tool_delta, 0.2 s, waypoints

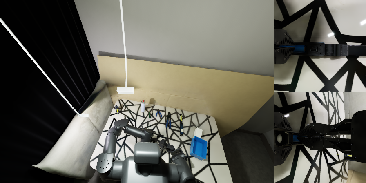R 152 1262 377, -78 49 40, 45 -1 89, 35. L 112 1241 392, 5 100 -3, 45 1 89, 4. Camera 1286, 0 75 66, 100 0 0

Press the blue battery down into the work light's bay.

R500500500500500500490 L498507496499499501525
